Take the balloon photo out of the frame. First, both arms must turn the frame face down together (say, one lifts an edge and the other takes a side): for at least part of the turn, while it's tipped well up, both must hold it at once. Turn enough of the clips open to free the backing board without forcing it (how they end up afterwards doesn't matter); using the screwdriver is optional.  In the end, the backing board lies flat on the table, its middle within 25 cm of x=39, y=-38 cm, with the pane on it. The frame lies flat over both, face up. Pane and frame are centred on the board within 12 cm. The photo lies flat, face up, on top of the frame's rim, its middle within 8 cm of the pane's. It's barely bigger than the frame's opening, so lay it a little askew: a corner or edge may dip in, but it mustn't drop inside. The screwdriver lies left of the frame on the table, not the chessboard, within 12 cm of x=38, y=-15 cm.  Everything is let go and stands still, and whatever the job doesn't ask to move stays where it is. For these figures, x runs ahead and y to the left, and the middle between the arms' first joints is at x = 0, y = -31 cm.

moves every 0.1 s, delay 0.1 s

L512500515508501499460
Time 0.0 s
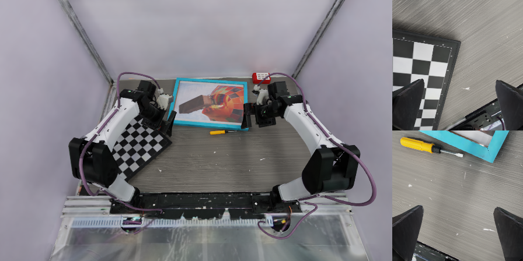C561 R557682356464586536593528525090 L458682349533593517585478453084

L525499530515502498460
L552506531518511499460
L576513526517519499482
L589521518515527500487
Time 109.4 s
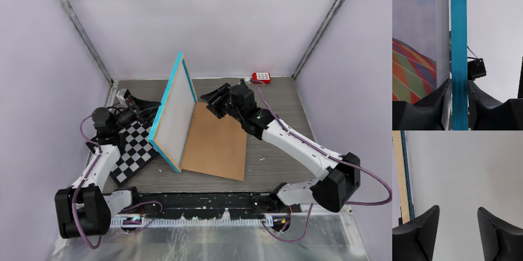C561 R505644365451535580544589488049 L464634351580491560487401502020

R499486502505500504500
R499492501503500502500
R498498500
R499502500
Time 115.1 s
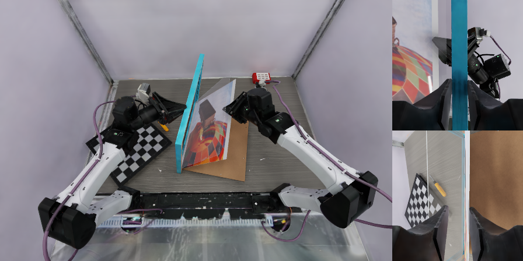C561 R528656360467553578574566486026 L486633347580510559514401498020

R506503499499501497500 L499505501
R504500499 L499506501
R502499500 L499505501
L499505501
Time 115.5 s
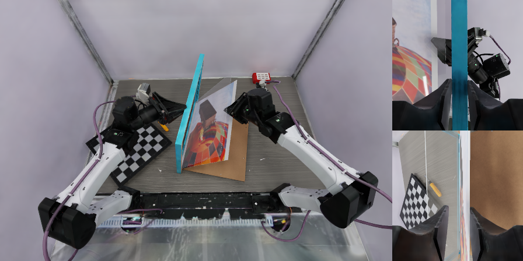C561 R530657360469555577575564485026 L486632347580510559514401498020

R500498500 L499505501
R499496501 L499505501
R499496501 L499505501
R499496501501500501475 L499505501
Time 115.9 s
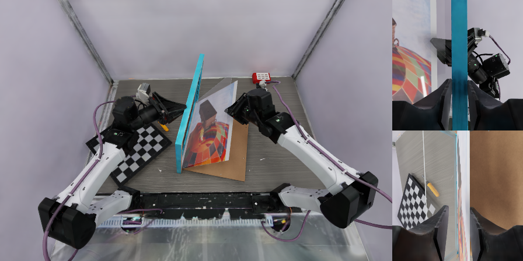C561 R530657359469555577576564485026 L486633347580510559514401498020

R499496501501499501475 L499505501
R499496501501499501485 L499505501
L499505501
L499505501
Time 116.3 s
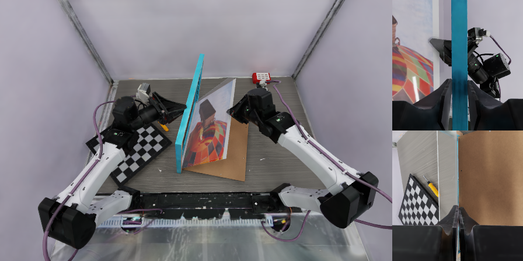C561 R530657360469555578575564485001 L486633347580510559514401498020

L499505501
L499505501
L499505501
L499505501
L499505501
L499505501
L499505501
L499505501
L499505501
L499505501
L499505501
L499505501
L499505501
L499505501
L499505501
L499505501
R502503493496499498499 L499505501
R505506487493497496499 L499505501
R509492487495495497499 L499505501
R511480488498493499499 L499505501
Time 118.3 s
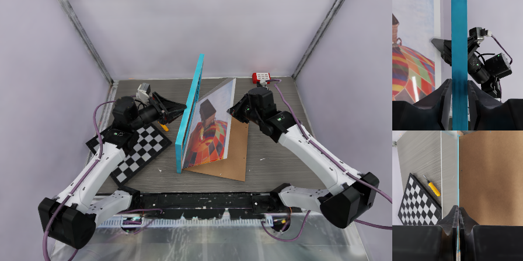C561 R532654359468556577577562486001 L486632347580510559514401498020

R525484485498493500499 L499505501
R535492481498493501499 L499505501
R544504477496494501499 L499505501
R544511475495492500499 L499505501
